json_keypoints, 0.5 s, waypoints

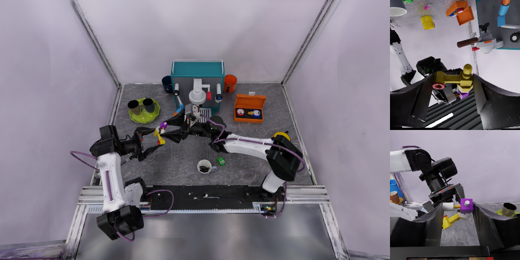R 194 158 328, 1 95 30, 100 -1 -2, 51. L 183 199 261, 45 -75 -49, 90 38 23, 68. Camera -171 29 951, 50 1 -87, 0 -100 -1
{"right": {"points": [192.3, 43.7, 292.0, 158.0, 158.4, 328.7, 229.2, 158.0, 327.3]}, "left": {"points": [129.7, 289.2, 319.9, 222.4, 216.2, 271.0, 143.9, 182.7, 250.8]}}

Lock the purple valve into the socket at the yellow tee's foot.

{"right": {"points": [192.0, 49.3, 282.8, 163.3, 164.3, 318.8, 224.5, 163.7, 317.3]}, "left": {"points": [129.7, 289.3, 319.6, 204.3, 208.5, 266.1, 162.0, 190.5, 255.2]}}
